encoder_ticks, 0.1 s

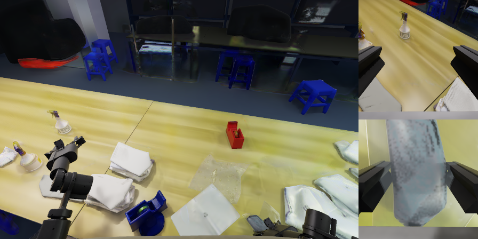R joints -78 46 29 -97 12 53 39, 380 -382 50, 38 0 -92, 35 -93 14, 60. L joints -90 -109 95 -104 59 48 -49, 647 523 364, 79 47 -40, 55 -83 11, 76. Torso joints 355. Base. Camera 118 1 962, 76 0 -66, -1 -100 -1
1159,2573,2382,947,2190,2655,2496,60,1026,803,3129,867,2722,2600,1494,76,355,0,0,2048

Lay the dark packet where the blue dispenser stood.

1154,2586,2382,981,2182,2630,2495,50,1026,803,3129,867,2722,2600,1494,77,355,0,0,2048
